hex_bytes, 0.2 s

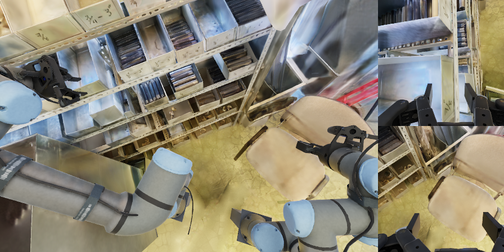R 402 666 163, 12 87 47, 97 0 -26, 88. L -438 474 351, 17 85 50, 33 43 -84, 49. Camera 1760, -9 93 36, 100 10 0

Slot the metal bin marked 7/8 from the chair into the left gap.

80080080080080080000082694072A7F08087F7718
